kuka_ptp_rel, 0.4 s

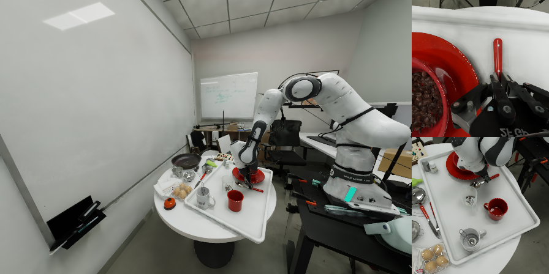R joints 10 41 -7 -123 7 142 -4, 434 13 22, -38 -2 -93, -4 100 0, 12. Camera 356 768 585, 48 -84 -26, -87 -49 -3

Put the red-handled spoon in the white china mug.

PTP_REL {A1 3.52, A2 -15.17, A3 -1.15, A4 -11.65, A5 -0.78, A6 7.65, A7 2.41}
GRIP(0.3)
